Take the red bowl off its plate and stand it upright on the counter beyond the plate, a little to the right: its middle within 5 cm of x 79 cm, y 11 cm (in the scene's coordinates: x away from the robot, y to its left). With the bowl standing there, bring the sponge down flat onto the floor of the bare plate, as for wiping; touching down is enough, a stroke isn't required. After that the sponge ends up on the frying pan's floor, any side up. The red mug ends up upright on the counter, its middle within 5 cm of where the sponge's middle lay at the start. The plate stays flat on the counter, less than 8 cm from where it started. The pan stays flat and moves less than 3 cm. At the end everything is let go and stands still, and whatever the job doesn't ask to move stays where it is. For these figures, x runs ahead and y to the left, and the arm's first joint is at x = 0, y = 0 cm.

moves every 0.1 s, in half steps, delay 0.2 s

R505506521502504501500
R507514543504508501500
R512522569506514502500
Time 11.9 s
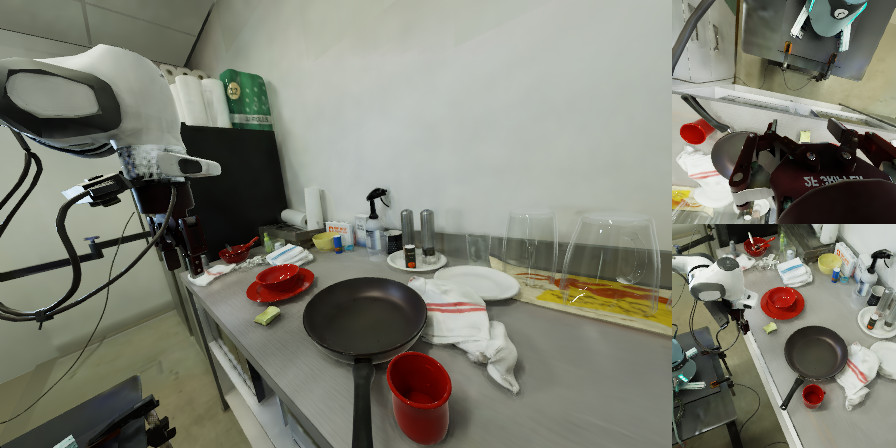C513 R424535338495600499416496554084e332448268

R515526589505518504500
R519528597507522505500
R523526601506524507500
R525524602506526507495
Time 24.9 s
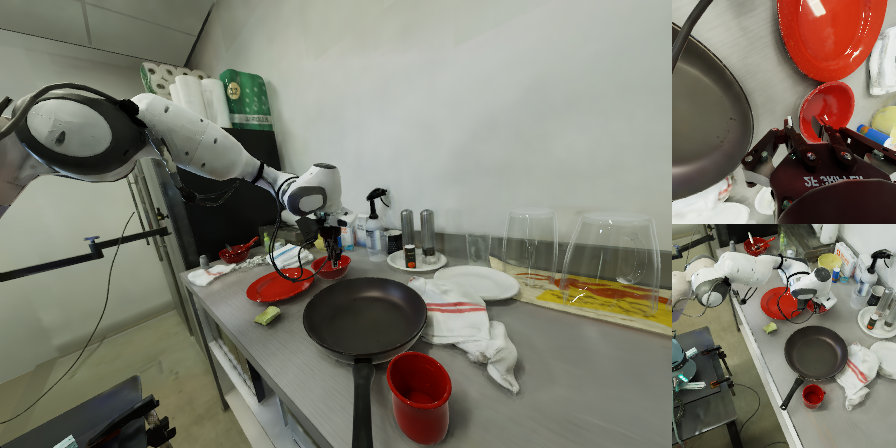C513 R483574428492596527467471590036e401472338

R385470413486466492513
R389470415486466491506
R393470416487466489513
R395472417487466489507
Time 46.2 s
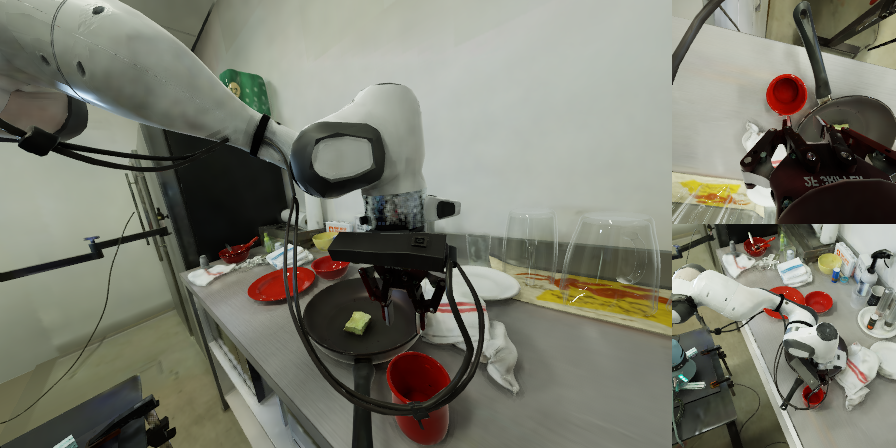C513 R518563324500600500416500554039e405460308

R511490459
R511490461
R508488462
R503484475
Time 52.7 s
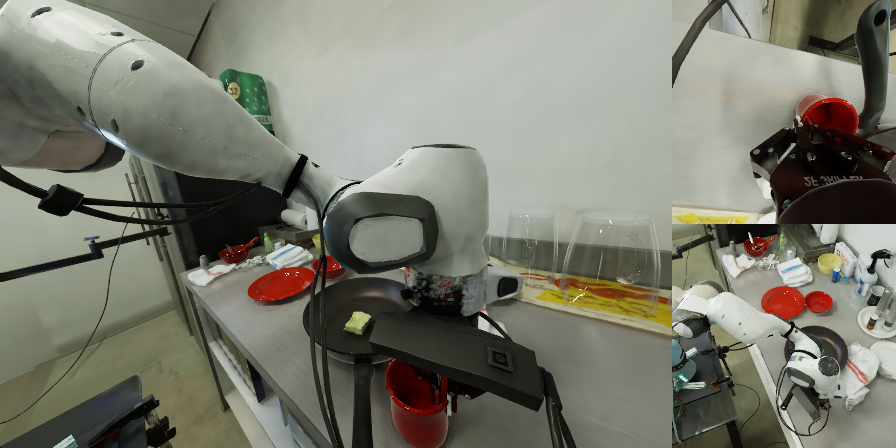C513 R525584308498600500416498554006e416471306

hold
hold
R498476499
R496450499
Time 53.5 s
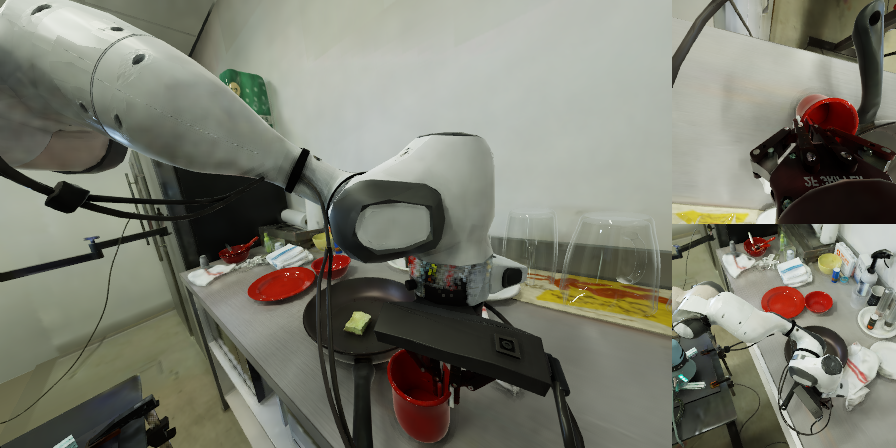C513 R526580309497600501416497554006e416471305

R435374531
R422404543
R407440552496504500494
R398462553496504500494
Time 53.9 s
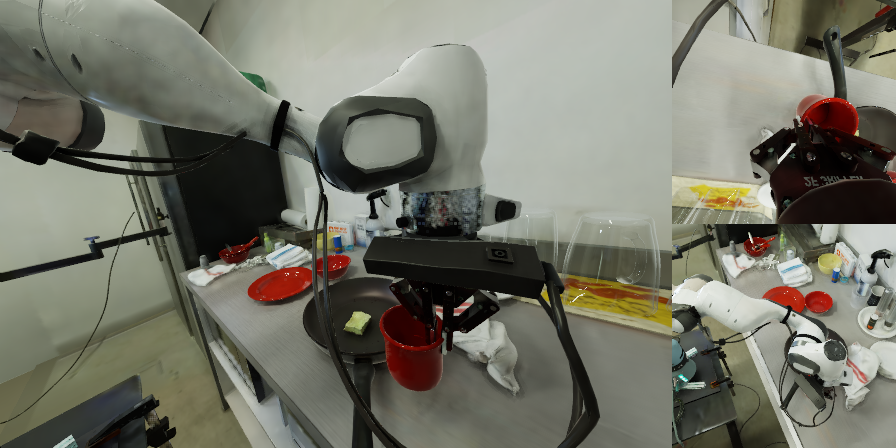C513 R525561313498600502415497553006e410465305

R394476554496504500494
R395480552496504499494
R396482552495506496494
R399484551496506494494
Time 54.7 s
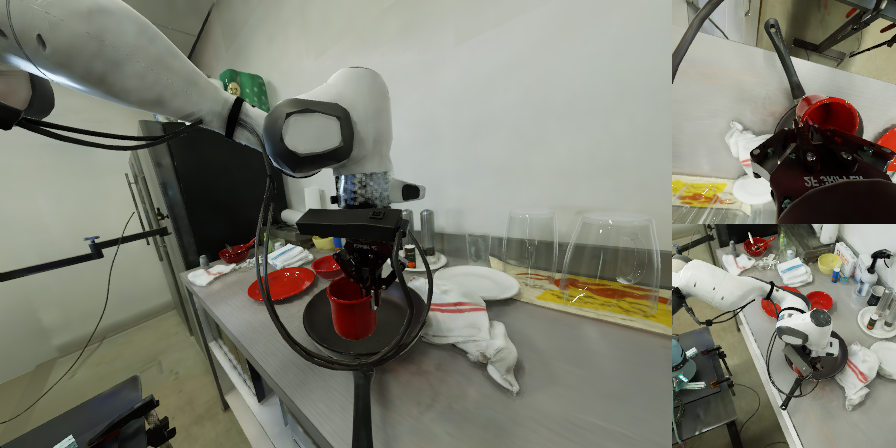C513 R504556333495600501415495553006e395453307

R402486548497506492494
R402486548497506492494
R402488548497504492494
R402488548498504493494
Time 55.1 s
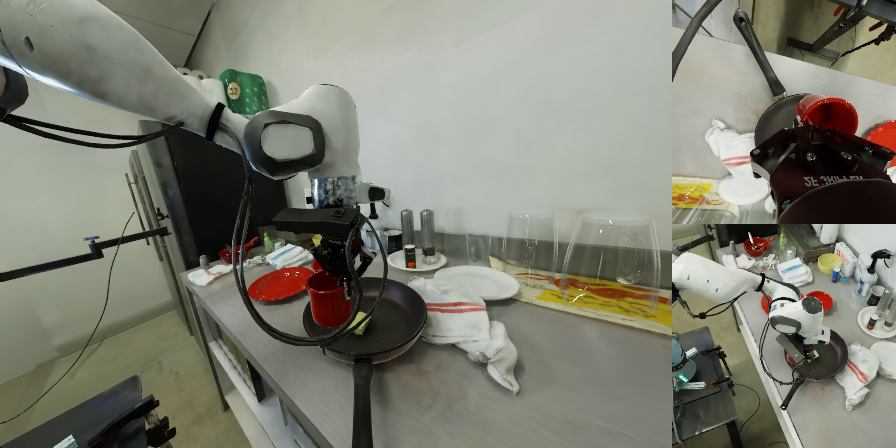C513 R493555342495600501415495553006e389450308

R405488547498504493494
R407488546498504493494
R408488544498504493494
R408490544498504493494
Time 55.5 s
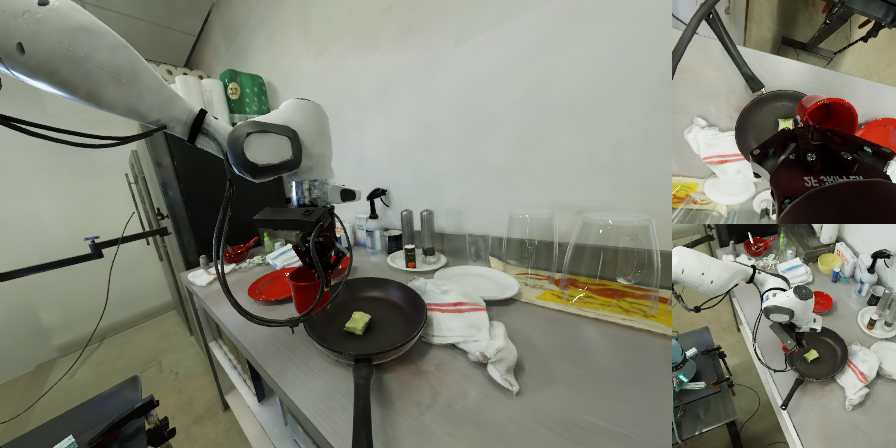C513 R481555354494600501415495552006e382447307

R408490544499506491494
R410490545499506491494
R409490542499504491494
R411490543498504493494
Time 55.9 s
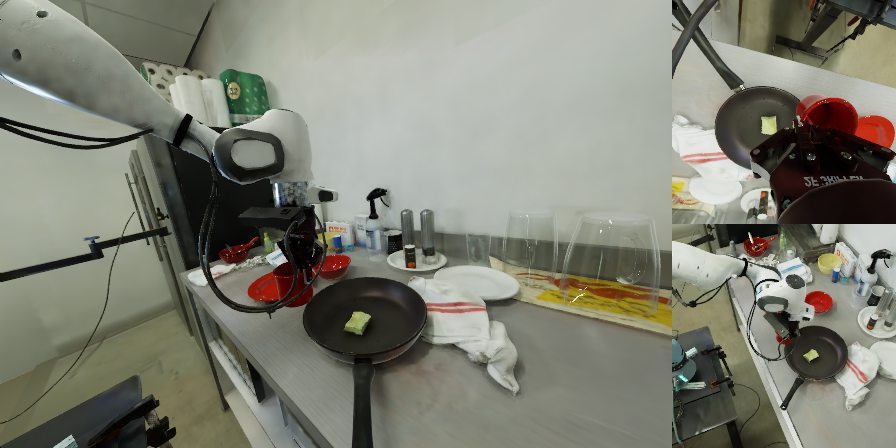C513 R470555363494600501415495553006e377445307

R411492541498504493494
R413494542498504493494
R415502542499504491494
R416508541499506491494
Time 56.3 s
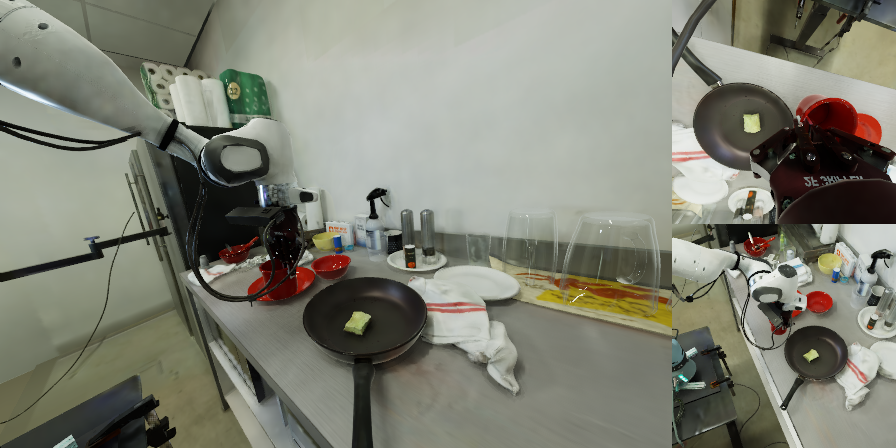C513 R460555372494600501415495552006e373444307

R419520538499506491494
R423530535499504491494
R432546526499504491494
R443560519498504493494
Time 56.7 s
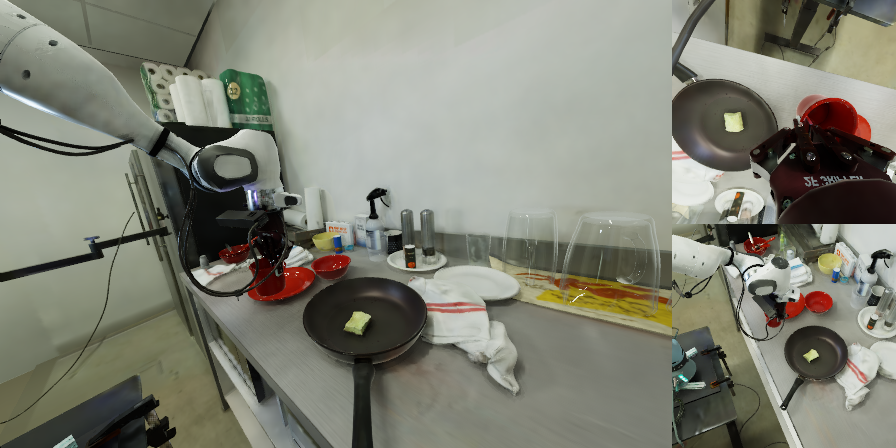C513 R449557381494600500415495553006e371443308

R460576508498504493494
R474584501498504493494
R485566494498504493494
R490560492498504493494
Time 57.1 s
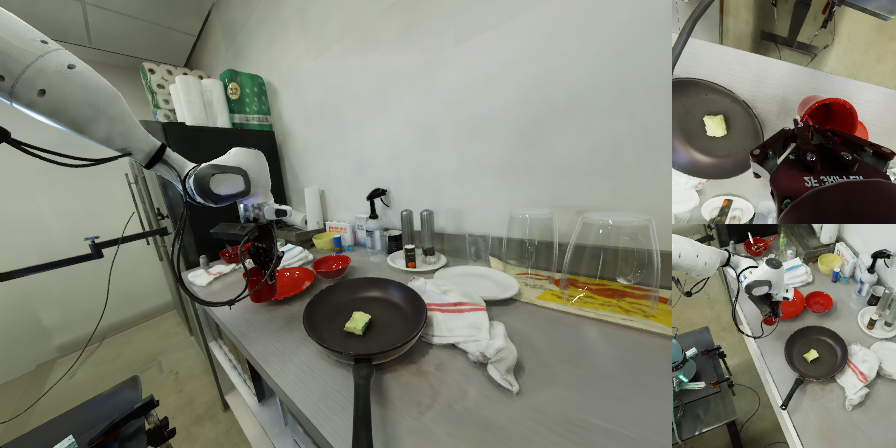C513 R442566386495600501415496553006e371444310

R493548491500504494494
R493542491500504494494
R491538490500504494494
R492526488500504494494
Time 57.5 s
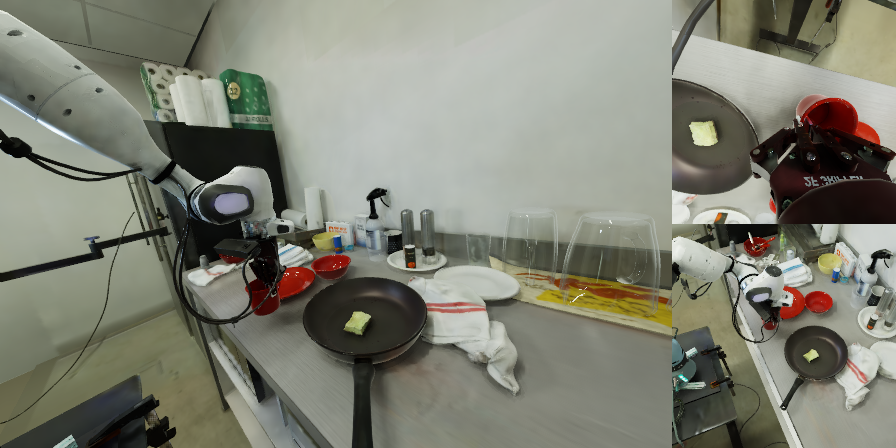C513 R441575387495600500415496553006e375446314

R492522488500504494494
R492518488498504493494
R492518488498504493494
R492518488498504493494
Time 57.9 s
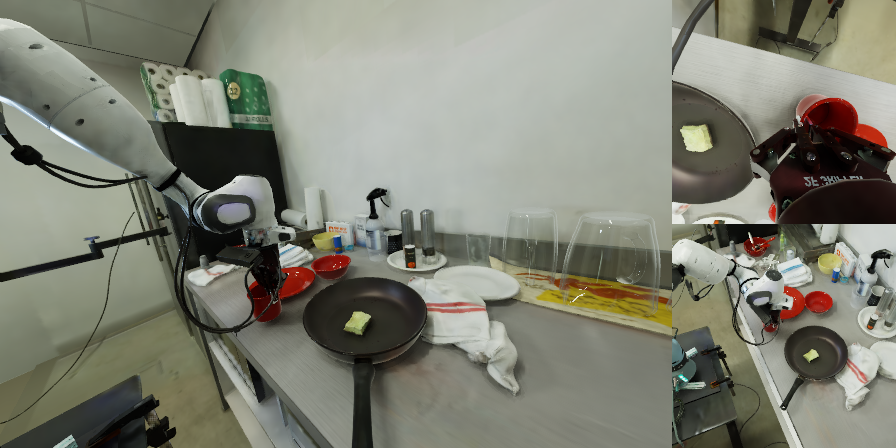C513 R441580387495600501415496553006e377447316

R492518488500504494494
R492518488500502494494
R492512488500502496494
R492506488
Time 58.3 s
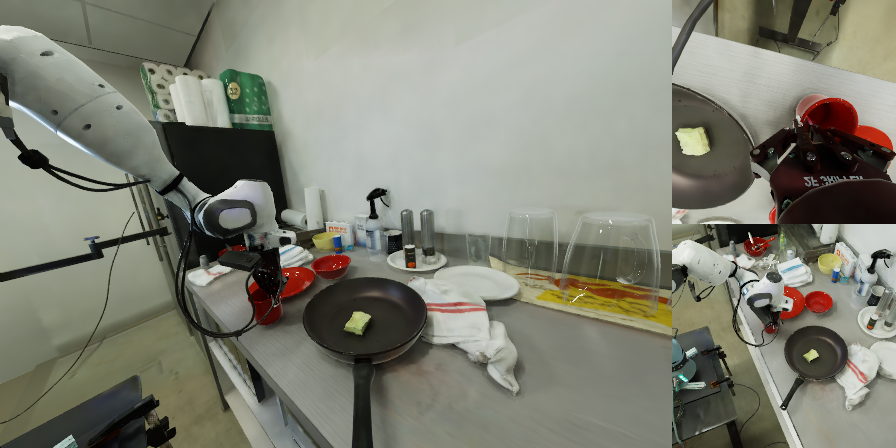C513 R441583387495600500415496553006e378448317

R492502488500502496494
R492502488500502496494
R492502488500502496494
R492502488500502496494
R492502488500502496494
R492502488500502496494
R492502488500502496494
R492500488500502496523
R492496488499502497523
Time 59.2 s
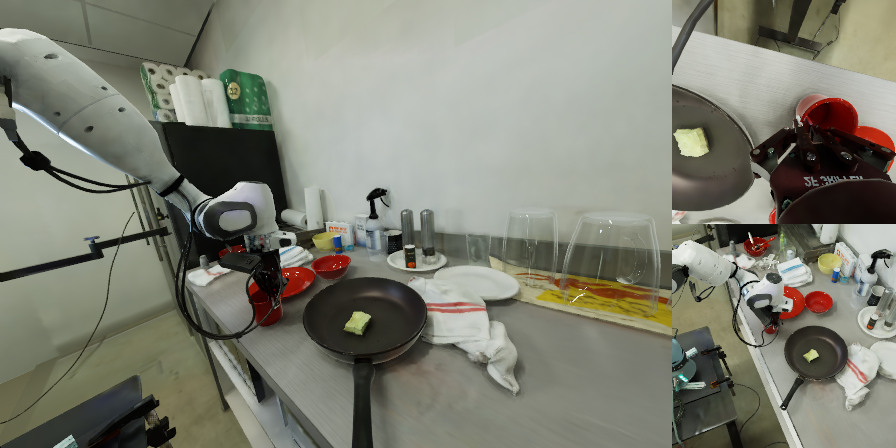C513 R441584387496600501416496554006e379448318

R492494488499502497523
R495490492499502497514
R498480495499500497505
R500474496
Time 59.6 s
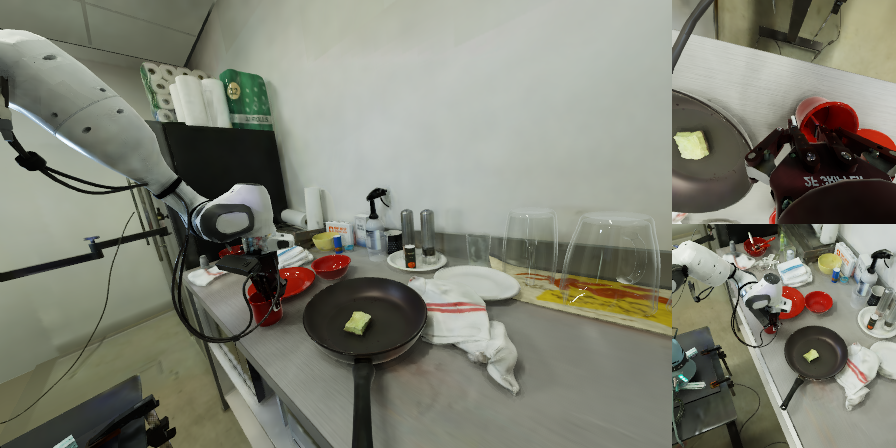C513 R440585386497600500416497554026e378448317

R500454496
R500434494
R497406492
R495386490
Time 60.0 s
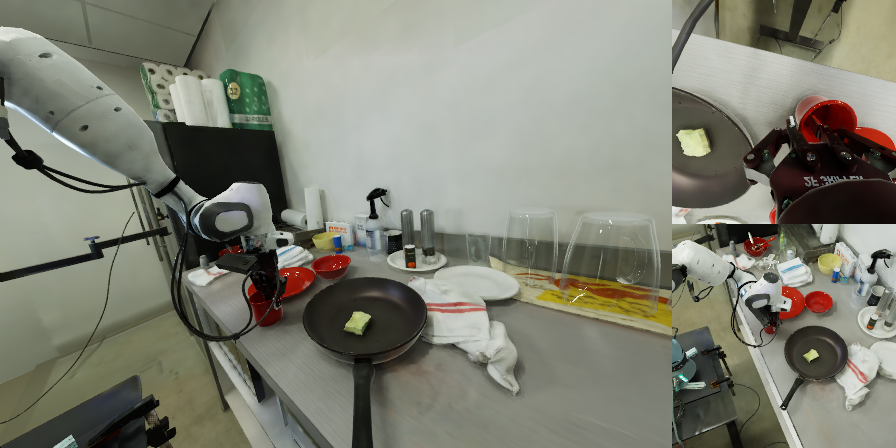C513 R440583387498600501416498554029e377447316

R495380492
R496382494
R495416496
R495448496
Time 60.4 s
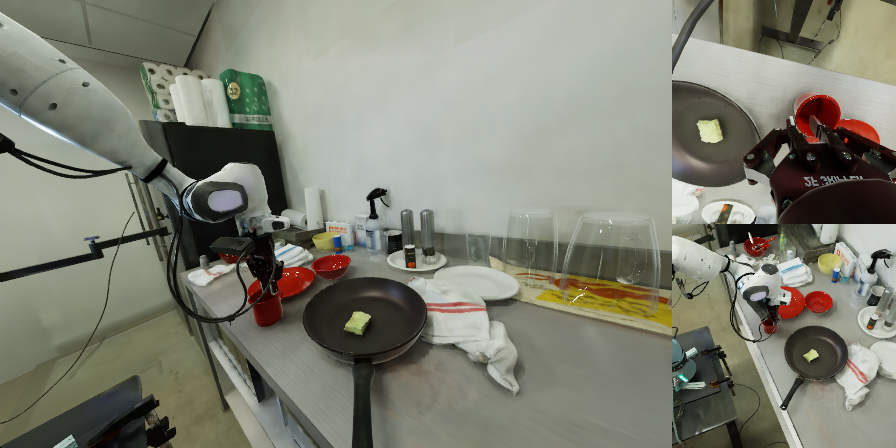C513 R441570386499600501416499554029e371444311

R495474496
R494486498
R497490501
R499490504
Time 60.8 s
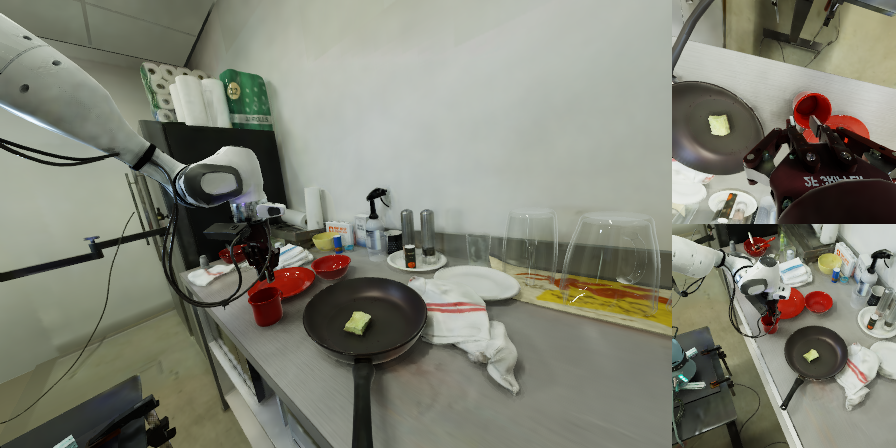C513 R440563385499600501416499554029e368443308

R500492504
R501496503
hold
hold
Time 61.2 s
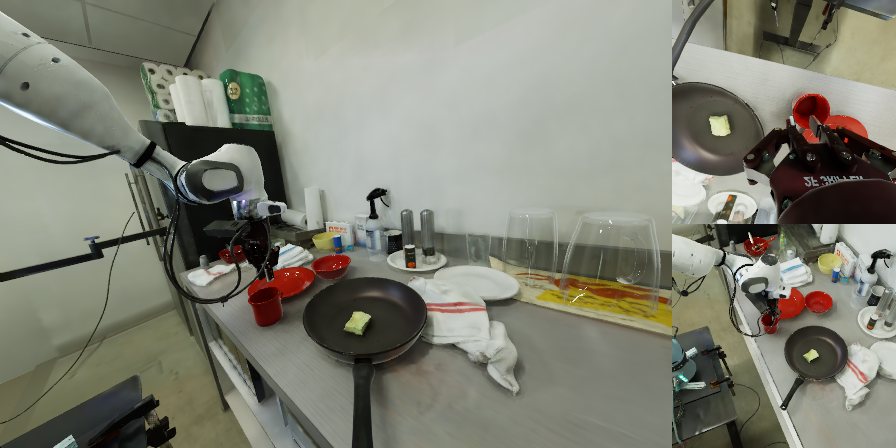C513 R440561385498600500416499554029e368443308

hold
hold
hold
hold
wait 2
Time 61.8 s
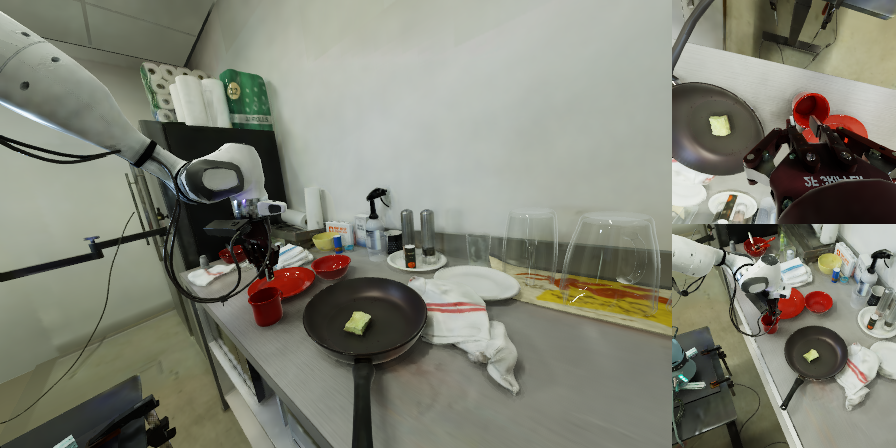C513 R440561385498600500416498554029e368443308

hold
hold
hold
hold
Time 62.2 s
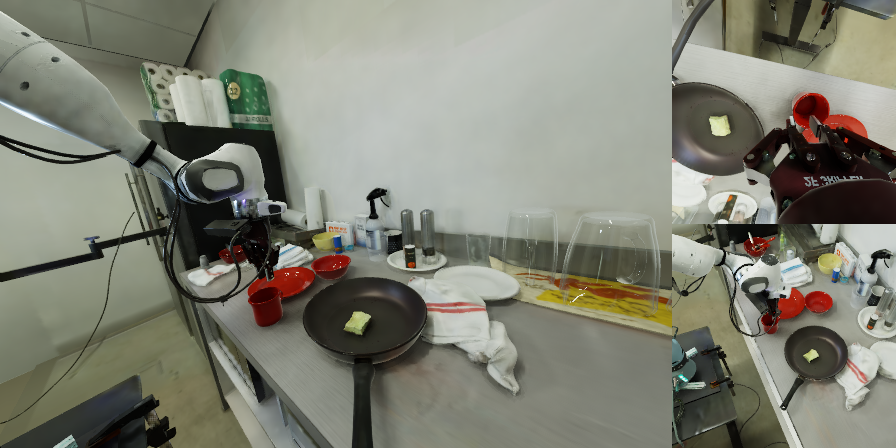C513 R440561385498600500416498554029e368443308

hold
hold
hold
hold
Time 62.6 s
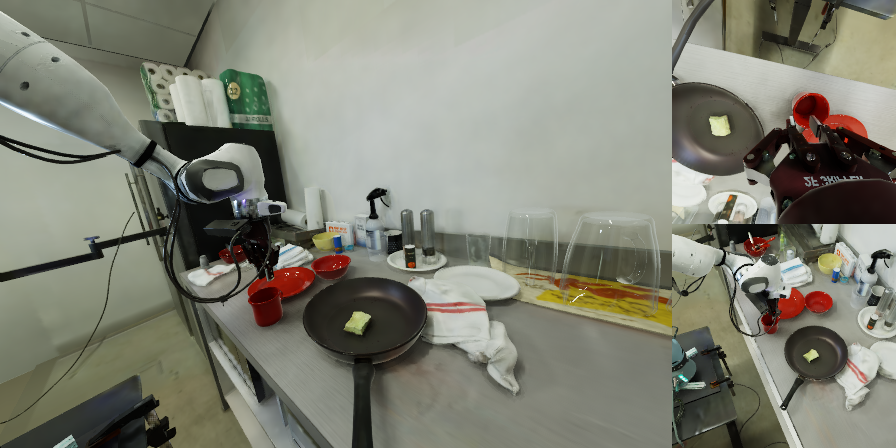C513 R440561385498600500416498554029e368443308

done
